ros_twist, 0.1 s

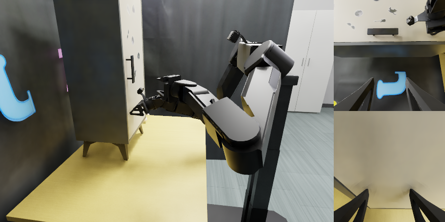R 584 -102 288, 91 1 -41, 0 -100 -1, 64. L 395 123 493, 79 -61 1, 1 0 -100, 49. Camera 242 985 698, 13 -93 -34, -99 -14 0

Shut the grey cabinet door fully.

right_twist: {linear: {x: -0.079, y: -0.003, z: 0.009}, angular: {x: 0.00, y: 0.00, z: 0.00}}
right_gripper: {position: 0.064}
left_twist: {linear: {x: 0.000, y: 0.000, z: 0.000}, angular: {x: 0.00, y: 0.00, z: 0.00}}
left_gripper: {position: 0.050}
